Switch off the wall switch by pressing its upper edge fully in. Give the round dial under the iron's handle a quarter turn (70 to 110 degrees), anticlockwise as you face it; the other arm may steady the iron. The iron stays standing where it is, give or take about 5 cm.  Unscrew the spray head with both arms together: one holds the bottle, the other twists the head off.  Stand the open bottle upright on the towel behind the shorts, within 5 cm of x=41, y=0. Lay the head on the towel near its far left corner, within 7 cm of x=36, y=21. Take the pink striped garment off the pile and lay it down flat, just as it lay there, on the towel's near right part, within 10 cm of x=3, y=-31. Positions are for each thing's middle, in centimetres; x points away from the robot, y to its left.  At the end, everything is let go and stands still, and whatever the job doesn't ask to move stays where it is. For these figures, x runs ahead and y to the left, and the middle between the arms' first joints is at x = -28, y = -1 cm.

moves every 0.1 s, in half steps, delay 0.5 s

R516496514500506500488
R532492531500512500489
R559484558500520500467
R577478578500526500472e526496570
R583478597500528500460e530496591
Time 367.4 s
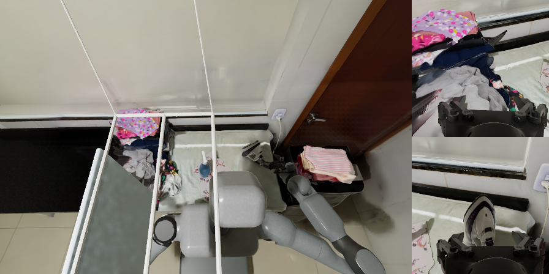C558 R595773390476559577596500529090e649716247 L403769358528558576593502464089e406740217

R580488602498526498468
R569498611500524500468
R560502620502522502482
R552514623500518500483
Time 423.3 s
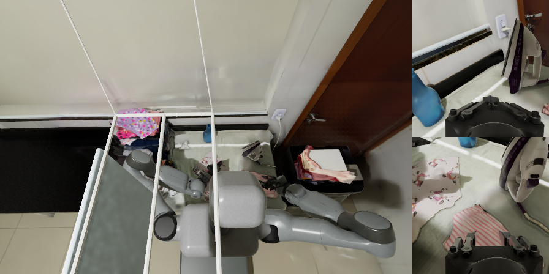C558 R588807365465578551582499557044e646679270 L530793391554535577573525437000e414720353

hold
hold
hold
hold
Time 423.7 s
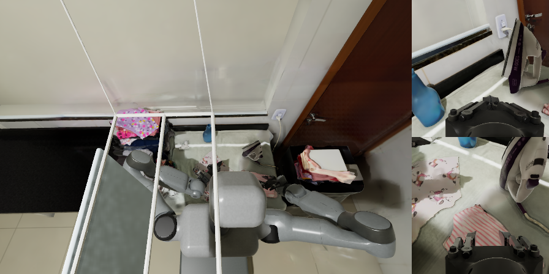C558 R588807365465578551582499557044e646679270 L530793391554535577573525437000e414720353

done
